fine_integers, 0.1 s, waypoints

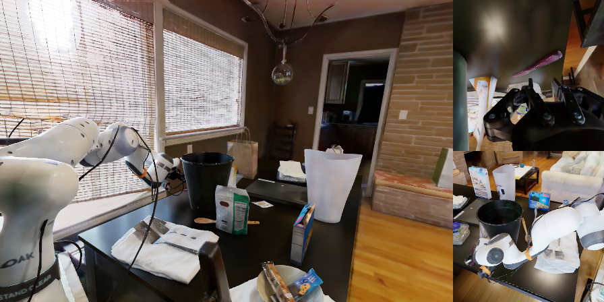R 773 468 55, 77 -8 -63, 10 99 0, 42. Camera 6 -610 534, 69 69 -20, 71 -70 3
77333,46783,5523,1152,22507,-568,4198

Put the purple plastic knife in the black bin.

77753,47775,3523,938,22289,-303,5845
